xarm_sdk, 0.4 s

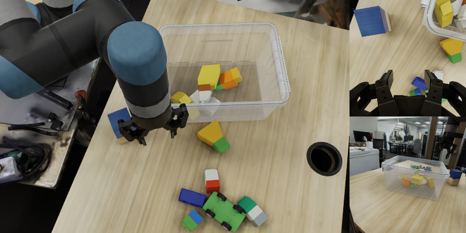R 417 -251 175, 6 -7 -100, 91 42 3, 54. Camera 491 -461 800, -7 38 -92, 99 17 0
arm.set_servo_cartesian([417.0, -250.7, 175.1, 178.5, 5.0, 114.6])
arm.set_gripper_position(538)

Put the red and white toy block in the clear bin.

arm.set_servo_cartesian([544.0, -291.3, 88.7, 179.5, 0.4, 102.0])
arm.set_gripper_position(541)
